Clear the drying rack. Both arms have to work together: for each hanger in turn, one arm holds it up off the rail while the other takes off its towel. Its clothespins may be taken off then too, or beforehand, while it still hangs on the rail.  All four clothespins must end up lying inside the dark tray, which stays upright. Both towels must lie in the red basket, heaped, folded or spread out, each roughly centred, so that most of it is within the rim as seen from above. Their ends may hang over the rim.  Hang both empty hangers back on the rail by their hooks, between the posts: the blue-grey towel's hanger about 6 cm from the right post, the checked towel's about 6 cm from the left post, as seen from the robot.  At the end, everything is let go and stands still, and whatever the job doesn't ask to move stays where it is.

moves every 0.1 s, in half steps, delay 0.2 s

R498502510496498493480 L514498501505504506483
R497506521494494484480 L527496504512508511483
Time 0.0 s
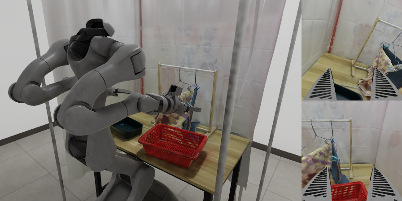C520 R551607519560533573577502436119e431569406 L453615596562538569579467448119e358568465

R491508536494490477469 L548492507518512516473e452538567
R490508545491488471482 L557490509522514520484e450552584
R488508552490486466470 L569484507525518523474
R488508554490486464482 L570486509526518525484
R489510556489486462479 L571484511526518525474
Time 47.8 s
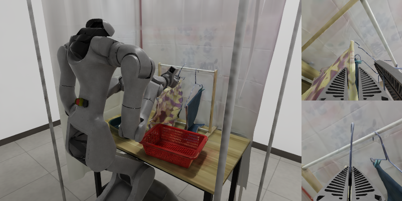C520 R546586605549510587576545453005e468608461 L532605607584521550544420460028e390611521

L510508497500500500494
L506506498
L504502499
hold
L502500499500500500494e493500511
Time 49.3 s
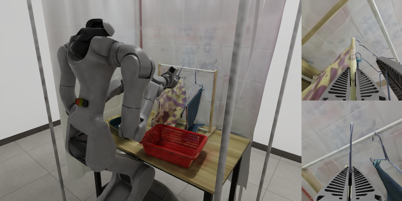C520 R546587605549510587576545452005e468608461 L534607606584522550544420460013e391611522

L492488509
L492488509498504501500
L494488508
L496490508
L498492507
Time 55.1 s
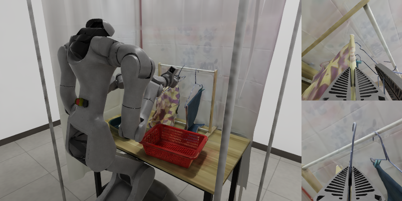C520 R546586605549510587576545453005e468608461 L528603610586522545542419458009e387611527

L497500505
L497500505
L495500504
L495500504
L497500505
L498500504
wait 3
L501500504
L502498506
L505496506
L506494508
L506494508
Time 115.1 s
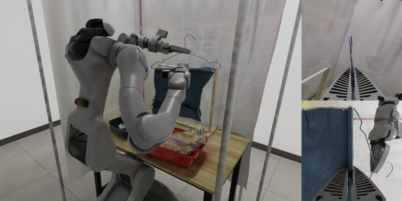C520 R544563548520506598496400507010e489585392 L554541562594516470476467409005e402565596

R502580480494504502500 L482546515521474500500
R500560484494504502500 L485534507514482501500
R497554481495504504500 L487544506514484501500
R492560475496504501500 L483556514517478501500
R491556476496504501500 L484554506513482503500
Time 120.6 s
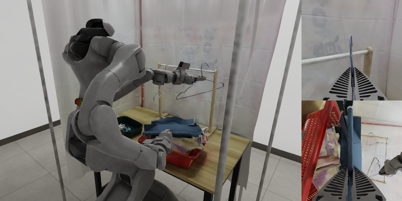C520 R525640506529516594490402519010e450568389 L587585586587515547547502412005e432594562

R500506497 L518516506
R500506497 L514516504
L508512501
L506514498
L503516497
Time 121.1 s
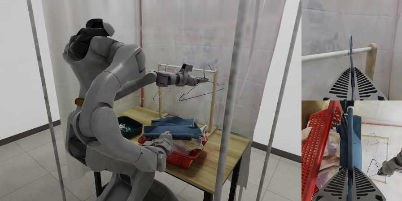C520 R525642506529516594490402520010e450570389 L591588588587514547547502412005e434593562

L502514499
L502512499
L503512497
L503512497
L500510497
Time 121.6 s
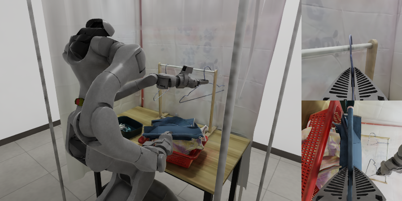C520 R525642506529516594490403520010e450570389 L591591588587514547547502412005e434593562

L500508497
L500506497
R500498500502500499530 L500504497502502499536
R500498500502500499530 L502502496502502499536
R501500502500500500520 L502500499500500500523e501504492
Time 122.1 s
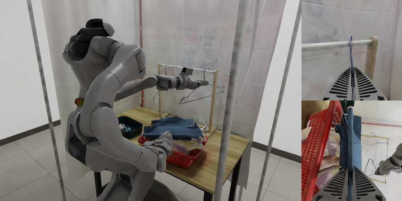C520 R525642506529516594490402520015e450570389 L591593588587514547547502412011e434593562

Le502504490
L500504497
hold
hold
hold
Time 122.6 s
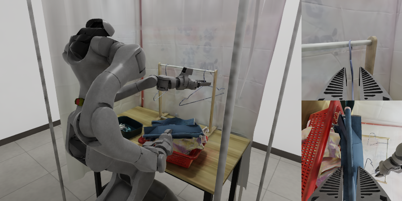C520 R525642506529516594489403520039e450570389 L591593588587514547547502412039e433594561

hold
hold
hold
hold
hold
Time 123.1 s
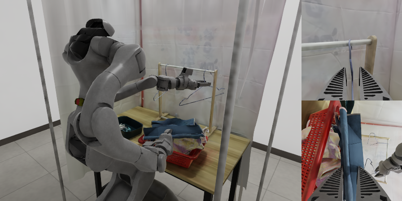C520 R525642506529516594489403519039e450570389 L591593588587514547547502412039e433594561

R494494484 L485492494
R489488468 L470486486
R486472455 L452478477
R486458452 L442476471
R489466465 L457484476
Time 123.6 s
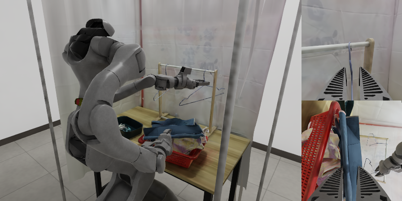C520 R524640503529515595489402519039e450567388 L588591586588513546547502412039e431596560

R489466475 L459484477
R493460480 L457480474
R493462482 L458478472
R494472487 L469486479
R497480490 L476488481
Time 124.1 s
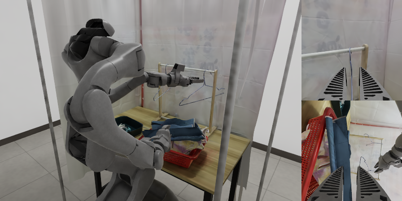C520 R521630497529515595489402519039e447556384 L577585579587513547547502412039e425599558

R499484493 L479490484
R500486494 L482490484
R500488494 L486494486e496510483
R500490494 L490494488e497510481
R500492494e488500507 L492494491
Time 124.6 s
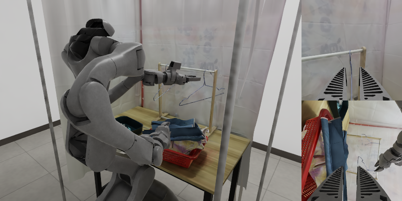C520 R521626496529515595489402519039e446552383 L571582576587513547547502412039e422601557

R500494494e486504509 L492494494
R502498496 L493496498
L493496498
L492494496
L492494496
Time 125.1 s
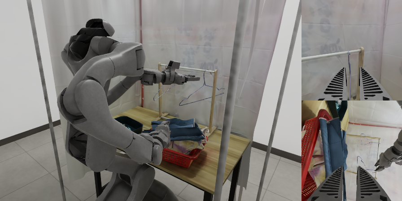C520 R520625495529516594490402519039e444551384 L570581573588514546546502411039e421602554

L496496498
Re492506506
Re492506506
hold
hold
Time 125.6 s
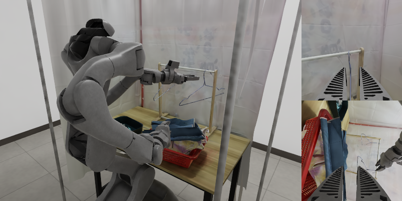C520 R521625495529516594489403520039e444552385 L569580573587514547547502412039e421603554

hold
hold
hold
hold
hold
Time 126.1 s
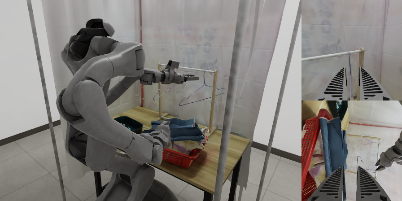C520 R521625495529516594489402519039e443552385 L568580573587514547547502412039e421603554

hold
hold
hold
hold
hold
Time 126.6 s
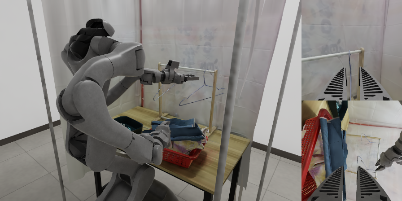C520 R521625495529516594489402519039e443552385 L568580573587514547547502412039e421603554

hold
hold
hold
hold
hold
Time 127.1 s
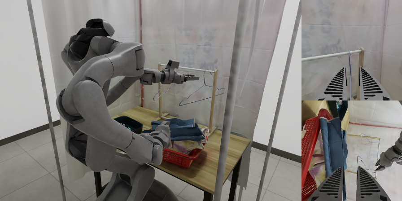C520 R521625495529516594489402519039e443552385 L568580573587514547547502412039e421603554

done
